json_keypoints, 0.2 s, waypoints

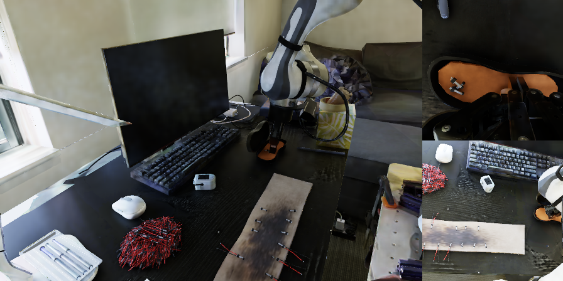R 470 -229 29, 12 3 -99, -21 98 0, 4. Camera 158 611 497, 50 -75 -44, -84 -54 -5
{"arm": {"points": [455.6, -232.2, 147.9, 473.0, -240.5, 28.8, 467.9, -216.6, 28.9]}}

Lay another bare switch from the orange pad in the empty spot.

{"arm": {"points": [453.2, -232.1, 160.1, 470.1, -238.3, 41.1, 465.9, -218.6, 41.1]}}
